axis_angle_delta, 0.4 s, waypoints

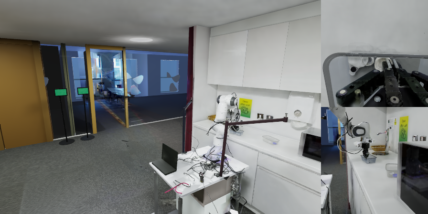R 484 147 17, -1 0 -100, -22 98 0, 6. Camera -1462 -1264 862, 47 85 -22, 87 -49 0

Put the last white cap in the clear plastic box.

position: 1.3 -1.8 8.0; rotation: 0.53 0.46 -0.71 0.3; gripper: 0.0
